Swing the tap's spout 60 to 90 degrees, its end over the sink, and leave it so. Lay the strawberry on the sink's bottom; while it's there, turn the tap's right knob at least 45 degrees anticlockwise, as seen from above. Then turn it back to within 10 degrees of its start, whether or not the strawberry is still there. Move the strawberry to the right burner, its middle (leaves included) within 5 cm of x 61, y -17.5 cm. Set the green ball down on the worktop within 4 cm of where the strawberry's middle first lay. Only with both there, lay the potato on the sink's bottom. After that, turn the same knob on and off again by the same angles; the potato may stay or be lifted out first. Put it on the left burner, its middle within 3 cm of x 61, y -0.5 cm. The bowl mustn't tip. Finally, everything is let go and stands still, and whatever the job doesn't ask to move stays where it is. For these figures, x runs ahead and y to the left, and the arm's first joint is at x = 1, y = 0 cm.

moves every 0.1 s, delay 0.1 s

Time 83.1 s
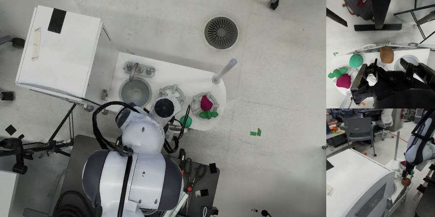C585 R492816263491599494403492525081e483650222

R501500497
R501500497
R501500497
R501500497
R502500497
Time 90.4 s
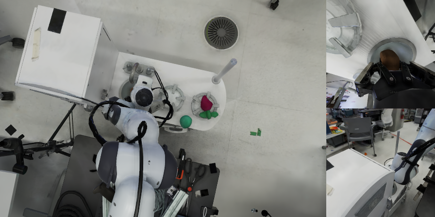C585 R466840296483597518414494450051e482685225

R495516501
R495516501
R495516501
R496513500
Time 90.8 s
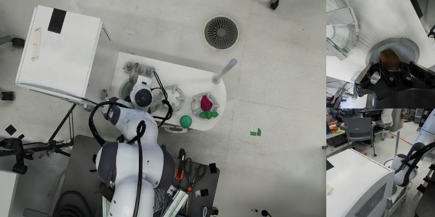C585 R465844296483597519414495450051e481688225

R496510500
R497507499
R497506499
R497505499
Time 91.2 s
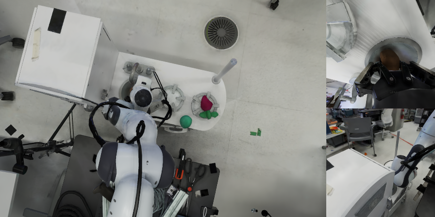C585 R465845297483597519414495450051e480690225

R497505498
R498505498499499499525
R499504498499499499525
R501503499499500499525
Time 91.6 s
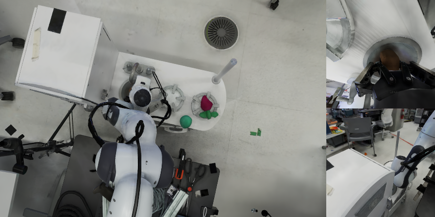C585 R464846297483597519415495448054e480691225

R502501499499501499518
R502500500500501499508
hold
hold
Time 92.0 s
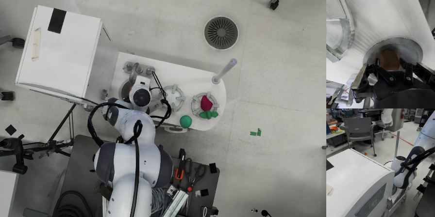C585 R464847296484597518415496448076e479692225

hold
hold
hold
hold
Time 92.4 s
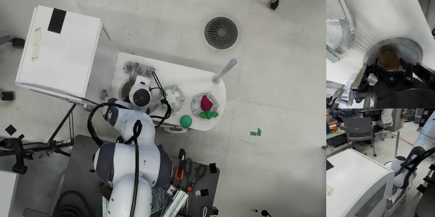C585 R464847296484597518414496448076e479691225

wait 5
R502488498
R504477495
R508458492
R511442488499498500500
R522435494499493498470
